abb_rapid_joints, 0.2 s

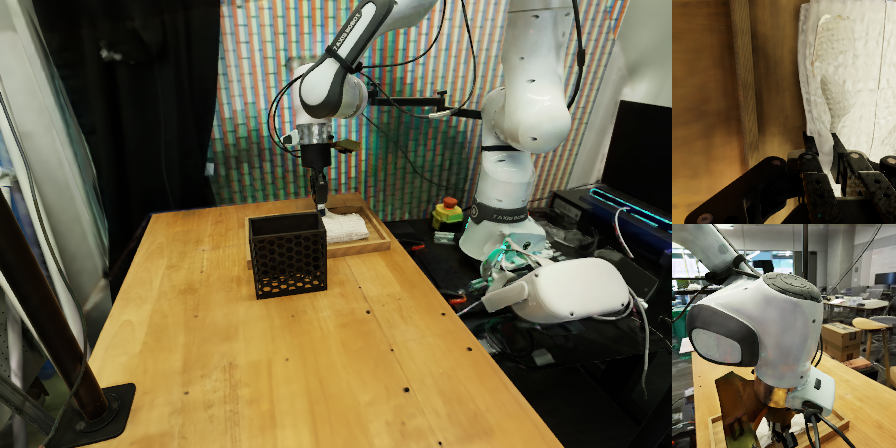R joints -12 3 -8 -143 25 137 -43, 421 -100 39, -2 30 -95, -4 95 30, 10. Camera 516 678 434, -15 -87 -48, -99 17 0
MoveAbsJ [-11.7,3.2,-7.8,-143.5,25.4,137.2,-42.6], vmax, fine, tool0;
g_MoveTo 9.8;

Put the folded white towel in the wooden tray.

MoveAbsJ [-11.7,3.2,-7.7,-143.5,25.4,137.3,-42.6], vmax, fine, tool0;
g_MoveTo 30.3;
